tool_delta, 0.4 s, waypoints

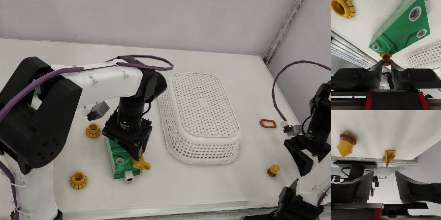R 563 659 458, 9 94 -34, 97 0 25, 69. L 47 636 454, -1 100 1, 38 0 93, 26. Camera 731, 14 71 69, 98 -19 0

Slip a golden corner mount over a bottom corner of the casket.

R500500500500500500501 L501499504502500573474
